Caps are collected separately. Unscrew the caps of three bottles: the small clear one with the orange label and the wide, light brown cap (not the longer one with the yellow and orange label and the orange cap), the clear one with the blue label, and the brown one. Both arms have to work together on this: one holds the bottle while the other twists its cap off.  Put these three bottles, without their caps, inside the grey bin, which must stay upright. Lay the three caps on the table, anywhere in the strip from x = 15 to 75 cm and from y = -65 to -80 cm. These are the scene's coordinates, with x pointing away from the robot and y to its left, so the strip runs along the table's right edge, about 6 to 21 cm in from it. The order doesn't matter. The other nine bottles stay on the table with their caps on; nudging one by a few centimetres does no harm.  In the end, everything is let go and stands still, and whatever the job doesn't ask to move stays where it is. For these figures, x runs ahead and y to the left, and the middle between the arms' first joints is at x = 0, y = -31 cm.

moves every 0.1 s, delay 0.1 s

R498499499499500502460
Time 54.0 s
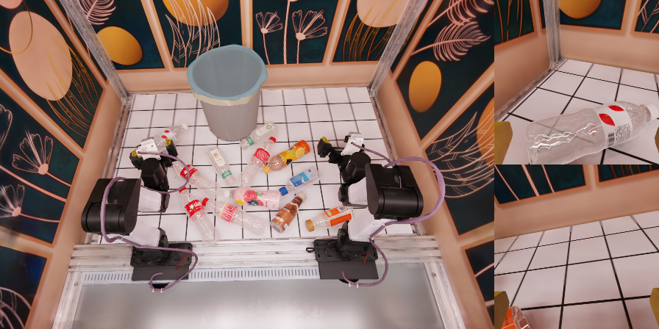C560 R575706395492517598598516505097 L409703390465513593593494536098

R497498498497500503460
R492495495493500507476
R488489492491499511500
R484488491488500514500
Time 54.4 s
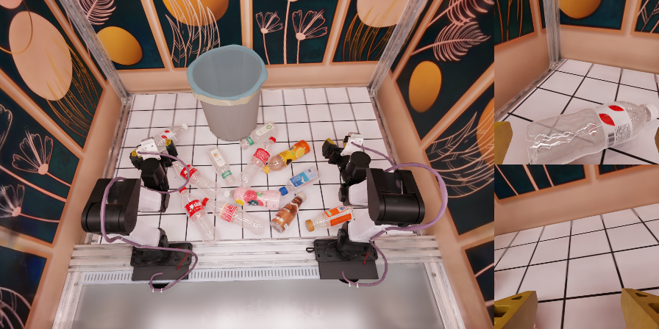C560 R574706394491520597598519505056 L409703390465513593593494536098

R484493491484501516500
R482497491480502517500
R483498488477503518500
R482499485474504519500
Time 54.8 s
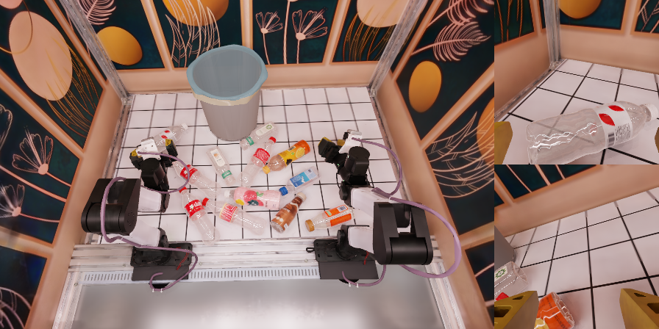C560 R568701390485530594594533505055 L409703390465513593593494536098

R481499482472505519500
R477500479468507519500
R475501475466508519500
R472502470462511518500
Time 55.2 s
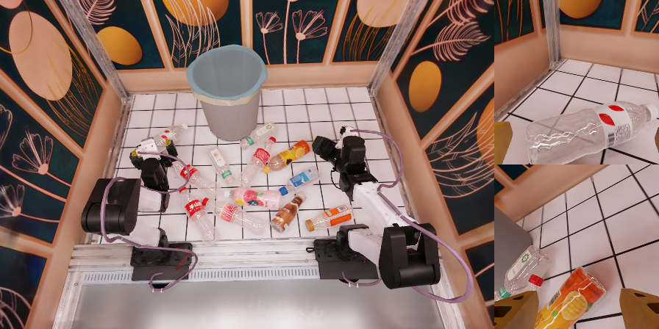C560 R560699387478549584587549493055 L409703390465513593593494536098

R472502466460513516500
R469505462455516512500
R468511458451519508500
R465517452449524500500
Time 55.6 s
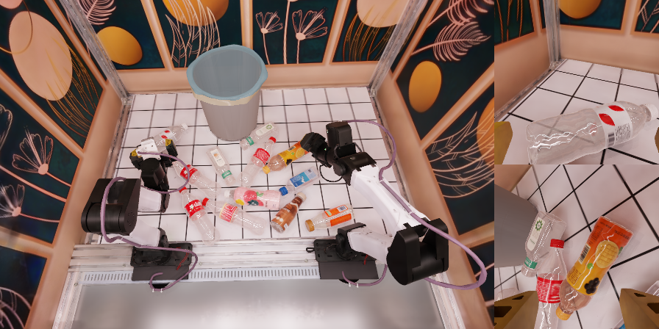C560 R547697380473572564577556469055 L409703390465513593593494536098

R464519446448527494500
R466521444453530484500
R470521444457532475500
R480518449467530470500
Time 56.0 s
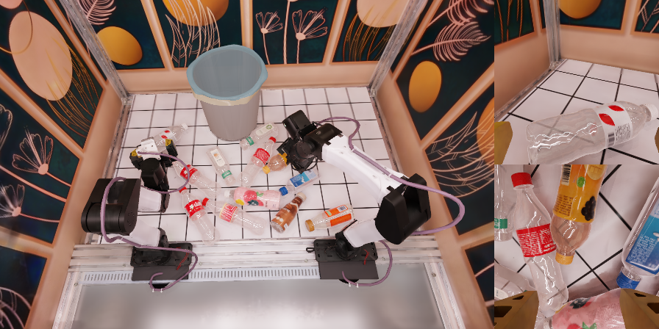C560 R528701368483595527571530436055 L409703390465513593593494536098

R488514455476528468500
R504508465485523472500
R511502473490518476500
R519497482494512482500
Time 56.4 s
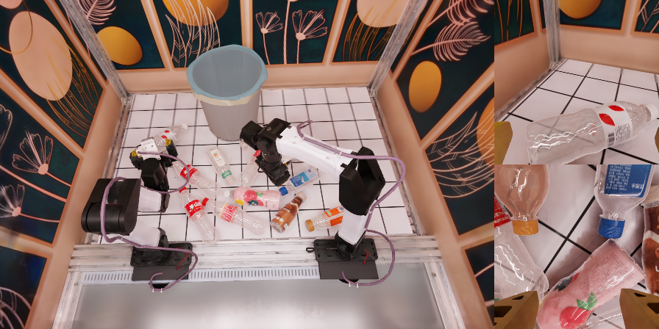C560 R516708357507600505560499420055 L409703390465513593593494536098

R519495488496508486500
R518495491497505488500
R516495492497503490500
R514496493498501491500
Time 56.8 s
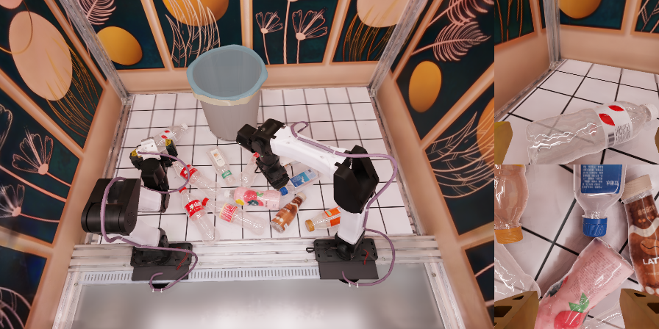C560 R517708355513599502553494415055 L409703390465513593593494536098

R514496493498501491500
R513497493497500491500
R511498494497500493500
R509499494497500495500
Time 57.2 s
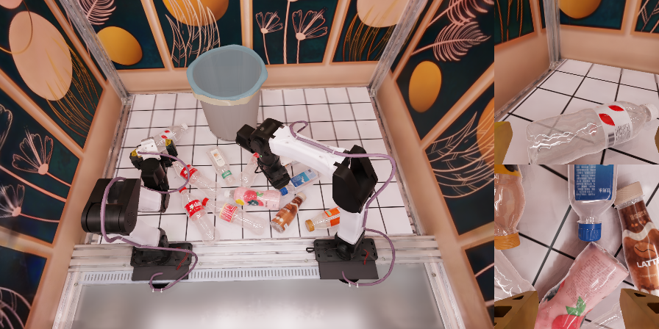C560 R519707355518598501552492415055 L409703390465513593593494536098

R506499495498500497500
R503499497
hold
hold
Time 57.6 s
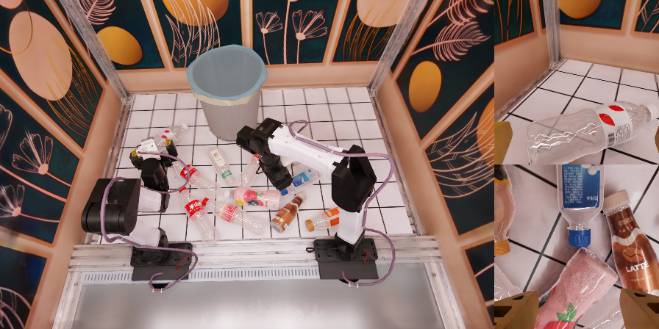C560 R521707354522598499551488415055 L409703390465513593593494536098

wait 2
R499503501
R499506501500500500500
R501515501499500499500
R503523502498499498500
R505532501
R505536502
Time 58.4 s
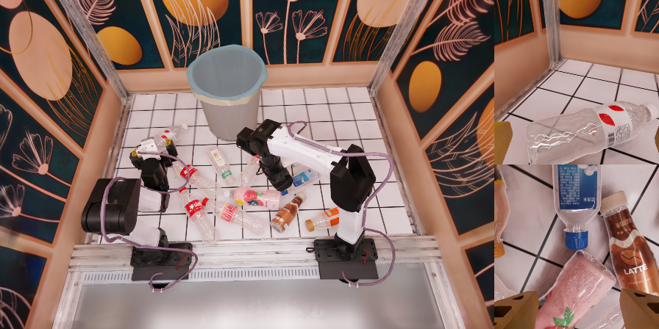C560 R522709353524597498551485415055 L409703390465513593593494536098

R505536504
R503536506501499501500
R503536507
R504536507
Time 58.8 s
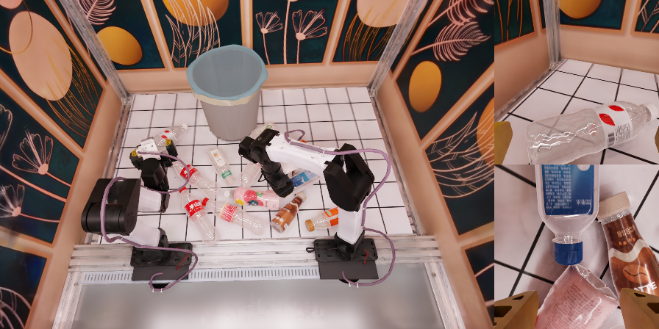C560 R524718351526596496551482416055 L409703390465513593593494536098

R506533507
R506531507
R505528507502499503500
R504526506
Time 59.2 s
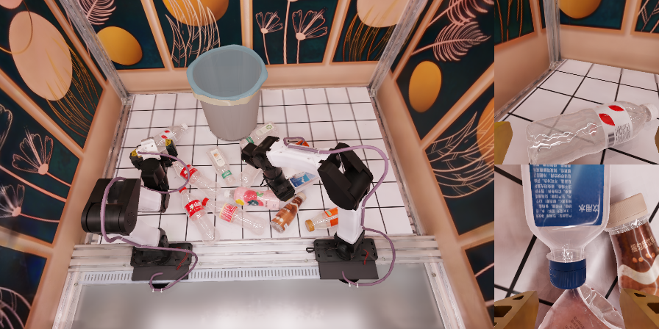C560 R526726351527596496551482416055 L409703390465513593593494536098

R504522506
R503519506
R503516505
R503514505
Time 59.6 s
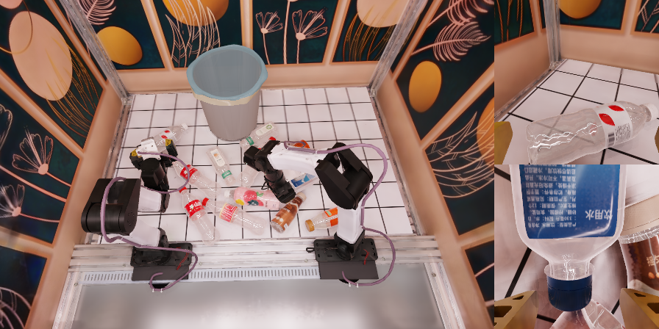C560 R527731352525597497551484416055 L409703390465513593593494536098

R504511504
R503510504
R503510504
R504509503
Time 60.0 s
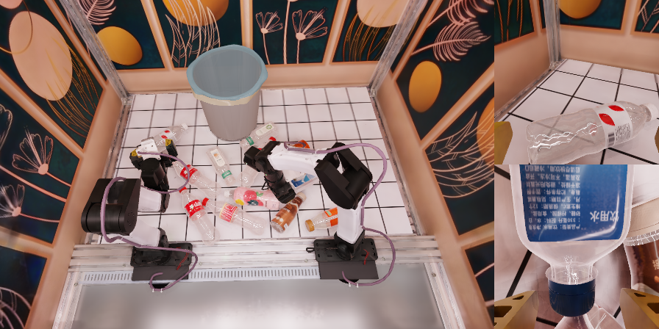C560 R527732352525597497552484416055 L409703390465513593593494536098

R504509503
R503507503
R501504502
R500502501
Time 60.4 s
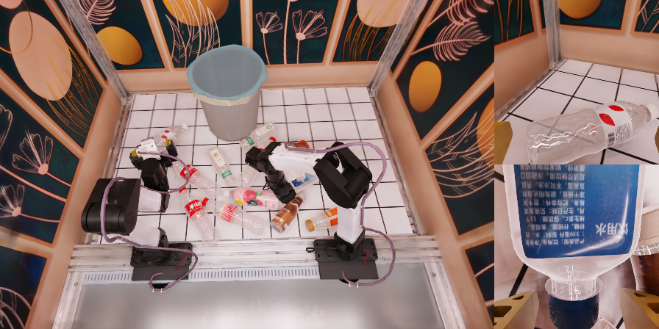C560 R527734352525597497552484416055 L409703390465513593593494536098

hold
hold
hold
R501499499499501499460 L502497499500501499500
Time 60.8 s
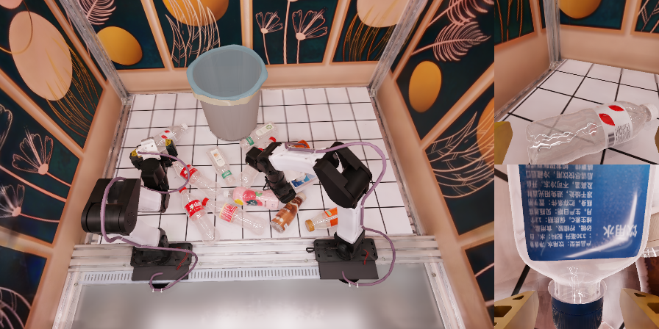C560 R527734353524597498552485416055 L409703390465513593593494536098

R501499500499501499460 L504494498500503499500
R501499500499501499464 L510486496499506497500
R501499499499501499472 L516479494499509496500
R500489500500500500472 L523477493497513494500
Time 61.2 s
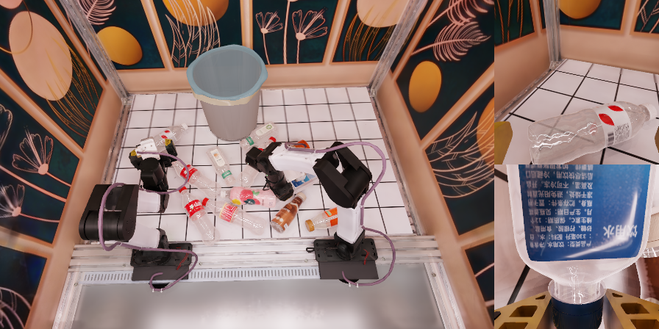C560 R527734353524597498552485416029 L409701389466513593593493535098

R500479500501499502472 L527481494494516492500
R498454501503490506490 L533484495491519490500
R496430503506481511490 L537484494490521489500
R491418505509465515490 L542485491488525486500
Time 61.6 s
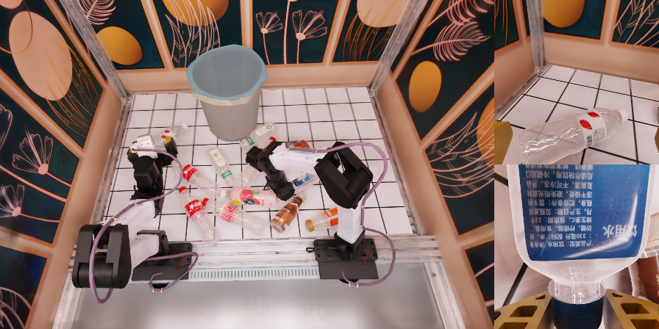C560 R528731353524597498556485418029 L415691386477515596596488525098

R490419505510451516490 L546486488487527484500
R492440502511441511490 L553488484483531479500
R491456502512434506490 L559488480481534475500
R488468504515431503490 L562493476478536470500
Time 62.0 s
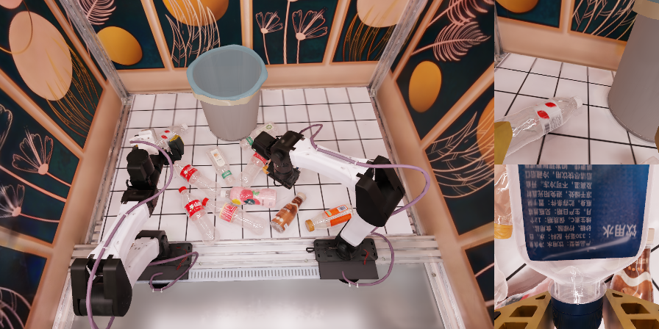C560 R525710355506599514586501449029 L427685384504525597597475503098

R486476506518430502490 L562497473476537468500
R482481508522430501490 L561502471474537465500
R478481511525430501490 L562503472473537464500
R475482513528431501490 L568503473473538463500
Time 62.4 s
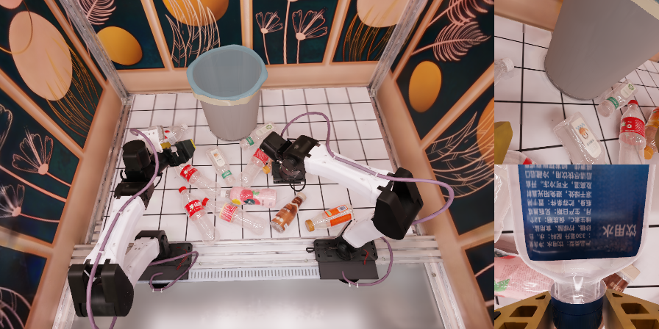C560 R525707354497597523599501511029 L444686378543538582582446482098

R472482514531432500490 L571499474474538464500
R472482513530440500490 L578494479477537467500
R471480513529447501490 L583487485482537469500
R471478512525460504490 L581482494489530474500
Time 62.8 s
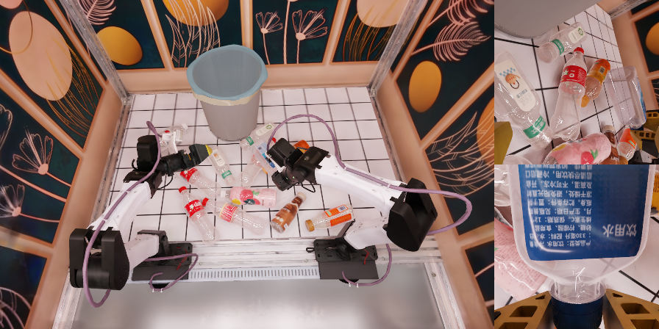C560 R524708355486593533575488565029 L465694372577540549554417483098

R473478511521470506490 L575480501494523478500
R475477509516480508490 L561476506499514482500
R477476507513487510490 L550475510503508485500
R479477506510492511490 L533474510505504488500
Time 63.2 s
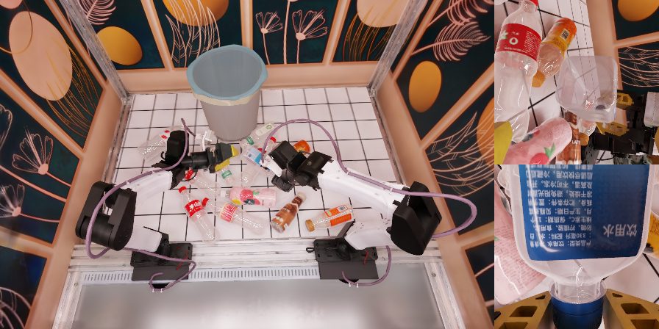C560 R521709356480590539554477581029 L487697370592531525535407487098

R481478505509494511490 L524476511506502491500
R482478504508495511490 L513479510506500493500
R482478504508496511490 L508482509505500495500
R483481503507497510490 L506485506504500496500
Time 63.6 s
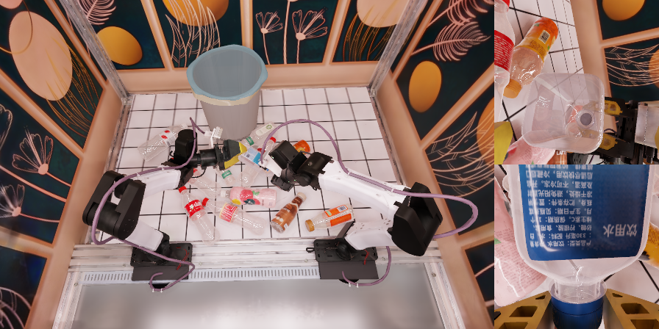C560 R520707357477589541551475582029 L494694372594524524528405485098

R486487503504498508490 L505488505503501497500
R491494503502499505490 L505489504503501498500
R495497502 L505490504503501498500
R498499501 L504491503503501498500
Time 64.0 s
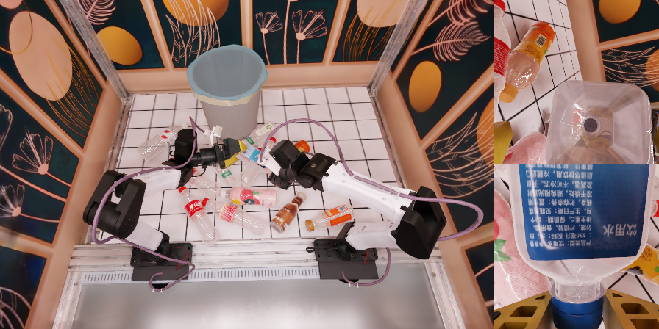C560 R517703358471585545551474582029 L494693372594522525527405484098

L503494501
L501497500
hold
hold
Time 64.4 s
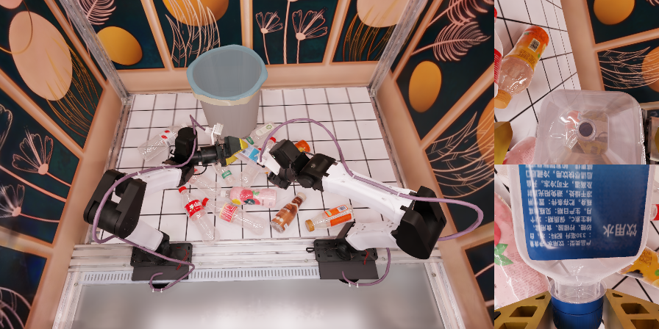C560 R516703358470584545551475582029 L495691373595520525525405482098

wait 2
L500500499500501500460
L500500499500500500460
L500500499500500500460
L500500499500500500460
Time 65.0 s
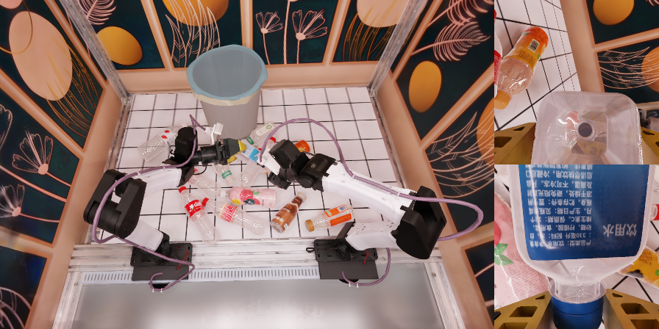C560 R516703358470584545551475582029 L495691373595520525525405482056

L500501499500500500460
L500501499500500500460
L500501499500500500460
L500501499500500500460
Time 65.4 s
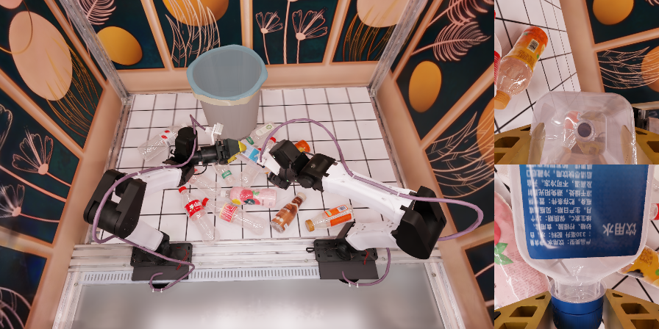C560 R516703358470584545551475582029 L495691373595520525525405482051

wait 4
R500500500500500500540
R500500500500500500540
R500500500500500500540
R500500500500500500514
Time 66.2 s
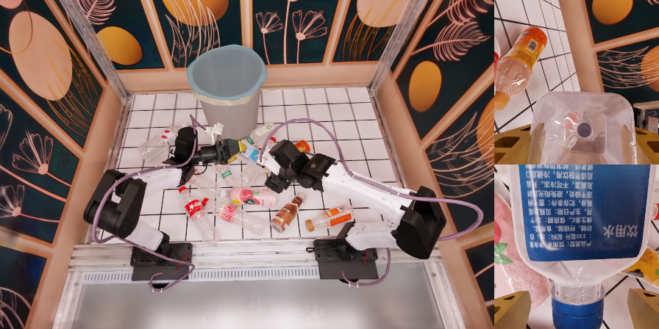C560 R516703358470584545551475582069 L495690373595520525525405481051

R500500500500500500508 L499502500
L499502500
L499502500
L499502500
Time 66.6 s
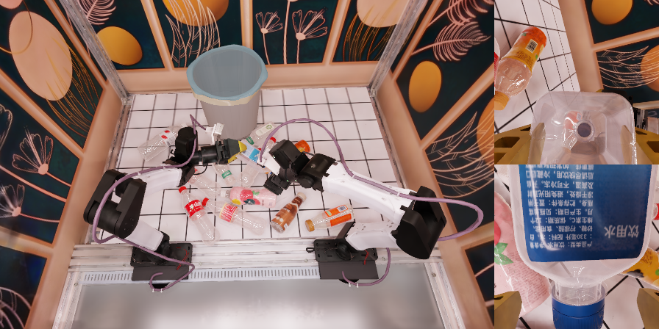C560 R516703358470584545551475582079 L495690373595520525525405481051

L499502500
R502498499498503505500 L500502500498499500490
R504495499496505511500 L500501500497499499490
R509490497492511525500 L501499500495497497490
R512484498489517538500 L503498500494495494490
R509478498486520549500 L504496500493493492490
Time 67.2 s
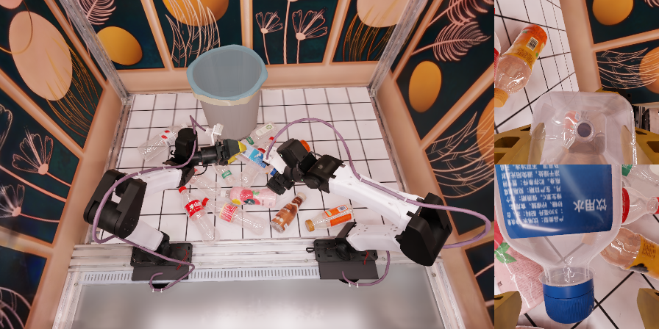C560 R520702357463582543560485579079 L495691373595519525524404485051

R502472498484519555500 L505494501492492490490
R495469500483514559500 L505492504491492488490
R492466501483510561500 L505491505491491486490
R488466502486504557500 L504490506491492486490
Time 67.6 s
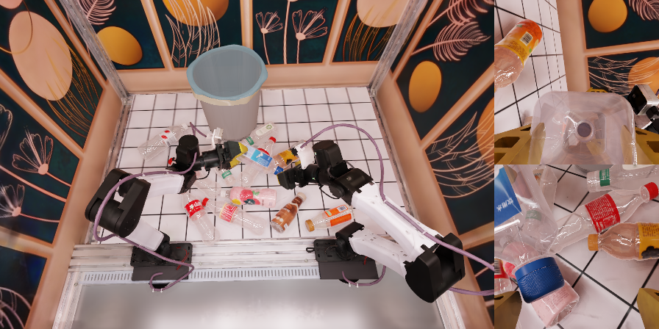C560 R527697358437563546574531560079 L497691371595514529516401495051

R485464501489499553500 L503488505492492486490
R483463501493494545500 L502486506494493486490
R485463501495491539500 L502487505494494487490
R487466502497490531500 L502489504495495488490
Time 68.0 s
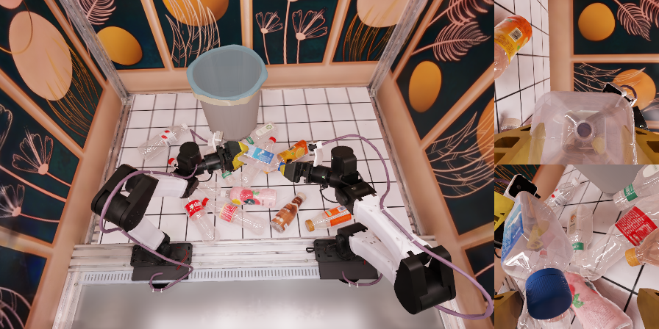C560 R526693359417534544554570547079 L498690371594506532504400505051

R489472501498490524500 L502490504496496490490
R492480499499491517500 L501491504498496492490
R495485498500493512500 L500492504499497494490
R497487498502495508500 L499494503500497496490
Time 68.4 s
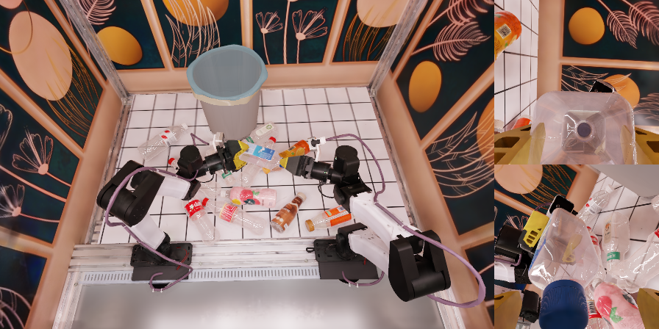C560 R523687360409517537533583545079 L498689372594500534496401510051

R498492499502497505500 L499496503500497497490
R499498500501498503500 L500498503
R499501500 L500499503
R500502501 L500500503
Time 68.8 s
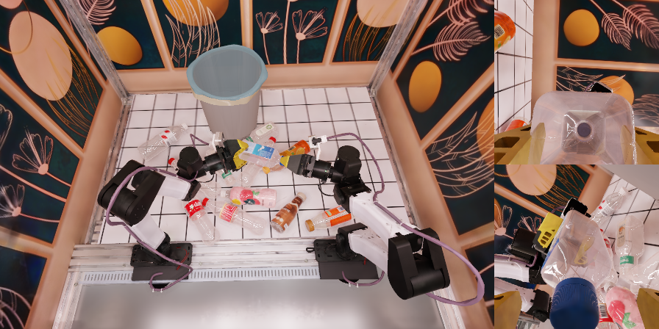C560 R523684360407511535528584547079 L498687372593497536493401510051

L500500502
hold
hold
hold
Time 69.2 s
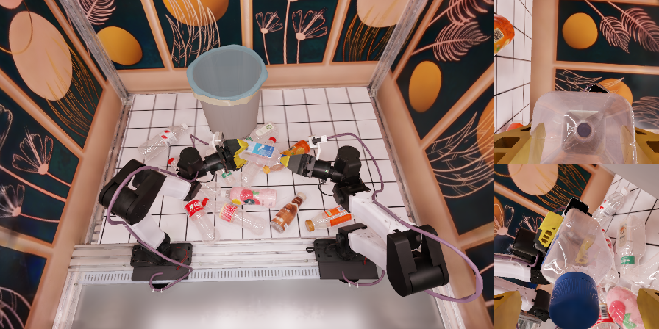C560 R523684360407510534527584547079 L498687372593496537492401510051

hold
hold
R500499500500500499460
R500497500500500499460
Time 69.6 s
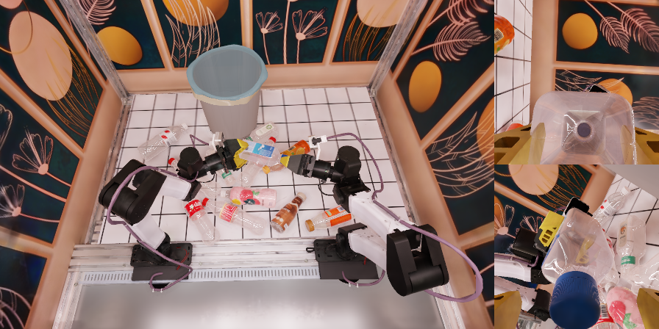C560 R523684360407510534526584548070 L498687373593496537492401510051

R500497500500500499460
R500497500500500499460
R500496500500500499469
R500496501500500499472
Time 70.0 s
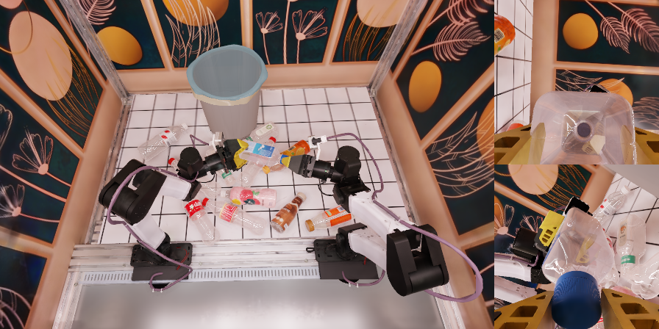C560 R523685360407510534526584547029 L498688373593497537492401510051

R500496501504500498472
R500496501509499496472
R500495501524498491490
R500495501538497486490
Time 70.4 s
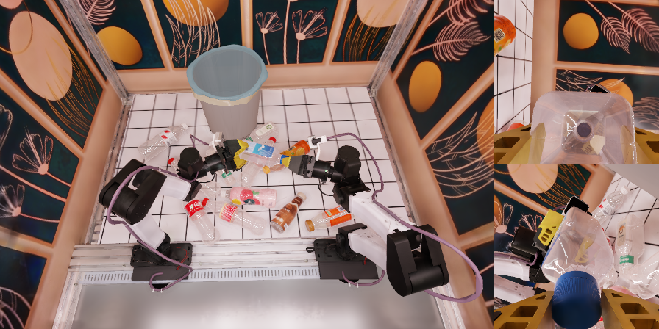C560 R523685360407511534528582550029 L498688372593497537492401510051

R500495501554495480490
R500495501565494475490
R500494500572493473490
R500494500575493472490
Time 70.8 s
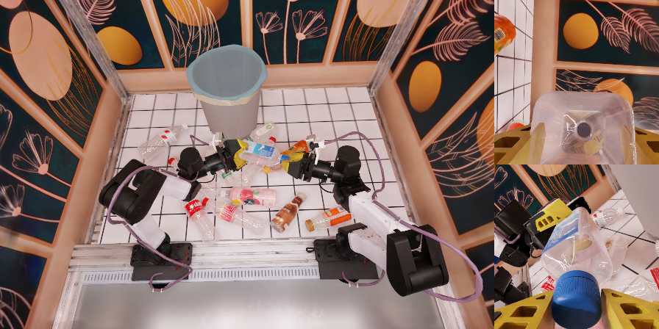C560 R523685359407511534536544582029 L498688372593497537492401510051

R501494500575493472490
R502494500575493472490
R503493499570493474490
R504493498566493475490
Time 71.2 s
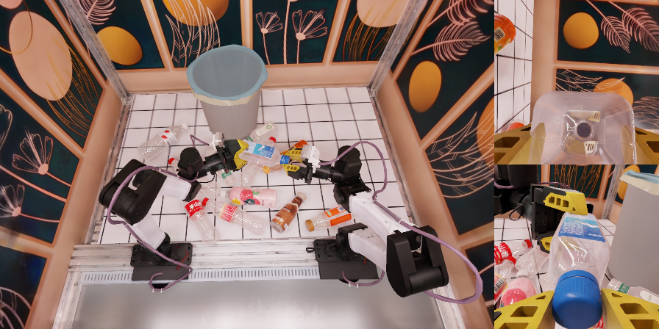C560 R523685359407512536531472591029 L498688372593497537492401510051

R507493496554494480490
R508493495544495484490
R511494493528496490490
R513495492517497494490
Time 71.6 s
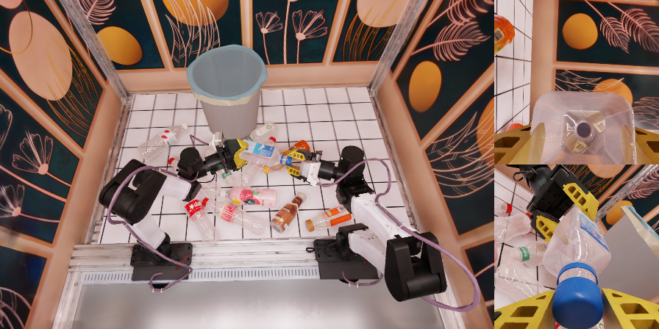C560 R525684358408511537517426565029 L498687373593496537492401510051

R512497491508498497490
R509500491503497498490
R504502492500497499490
R501503494498497499490
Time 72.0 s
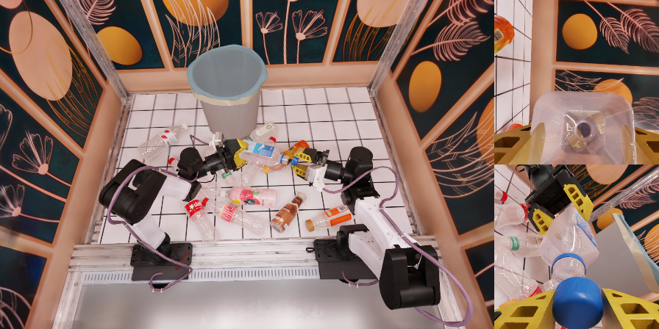C560 R530683357408509538515418555029 L498687373593496538492401510051

R499502495498498500490
R499501496
R499500497
R499501497
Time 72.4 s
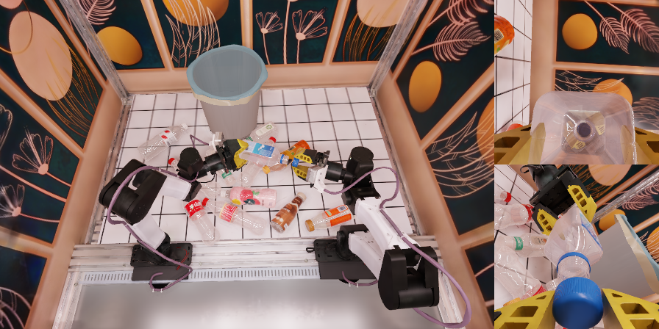C560 R530683356408510537514418556029 L498687373593496538492401510051

R500501498
R500502498
R500502499
hold
